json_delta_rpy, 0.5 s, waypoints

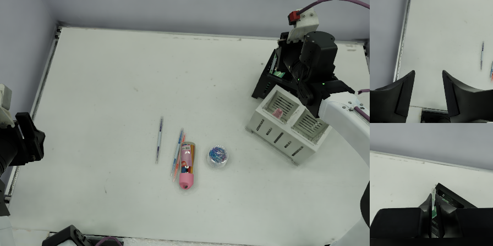R 549 -186 195, 91 18 -36, 21 -98 5, 6. L 226 394 267, 82 10 -57, 13 -99 1, 51. Camera 20 51 845, 41 2 -91, 6 -100 1

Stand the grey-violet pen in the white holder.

{"right": {"position": {"x": -8.3, "y": 0.5, "z": -24.2}, "rotation": {"roll": -0.5, "pitch": 2.6, "yaw": 0.0}, "grip": 0.26}, "left": {"position": {"x": 0.0, "y": 0.0, "z": -0.1}, "rotation": {"roll": 0.1, "pitch": 0.0, "yaw": 0.0}}}
